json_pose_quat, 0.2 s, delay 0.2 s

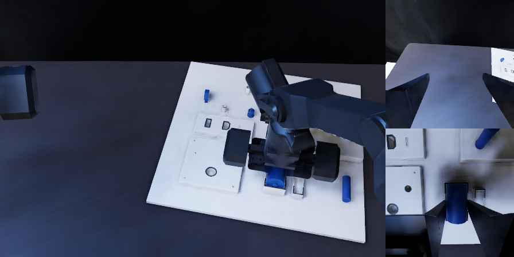R 362 -184 40, 24 -8 -97, -29 -96 1, 29. L 350 253 290, 77 1 -63, 1 -100 -1, 86. Camera -103 4 723, 64 -5 -76, -8 -100 0
{"right": {"position": [0.362, -0.184, 0.040], "rotation": [0.022, 0.981, -0.144, 0.126], "gripper": 0.029}, "left": {"position": [0.350, 0.253, 0.290], "rotation": [0.006, -0.903, -0.002, -0.429], "gripper": 0.086}}

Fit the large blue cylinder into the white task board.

{"right": {"position": [0.362, -0.184, 0.042], "gripper": 0.046}}
